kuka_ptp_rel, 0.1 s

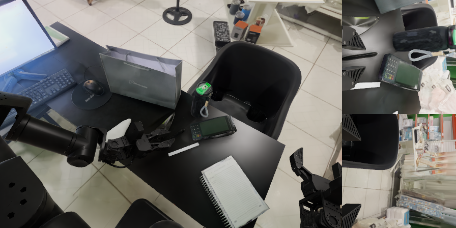R joints 2 -8 -4 -120 -7 37 8, 591 -245 140, 96 13 -26, 14 -99 0, 108. L joints -76 87 -135 -124 58 -22 25, 379 235 40, 79 -37 -50, -42 -91 0, 31. Camera 129 50 763, 42 29 -86, 58 -82 0

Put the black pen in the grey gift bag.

L: PTP_REL {A1 0.57, A2 -1.25, A3 -0.26, A4 1.10, A5 0.05, A6 -1.00, A7 0.55}
L: GRIP(28.7)
